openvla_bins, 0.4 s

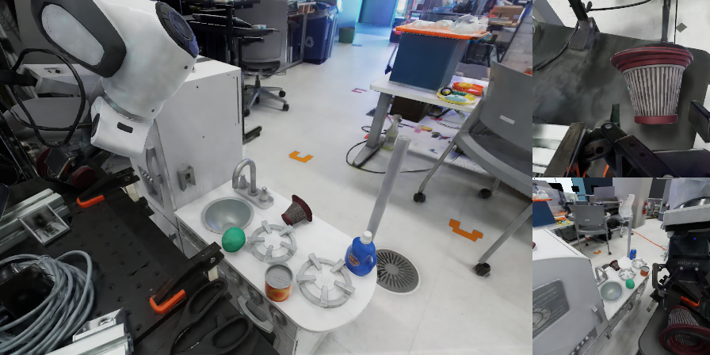R -353 -16 510, -71 50 50, 34 -38 86, 69. Camera 595, 3 -81 -59

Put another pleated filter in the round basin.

123 132 132 127 127 127 203
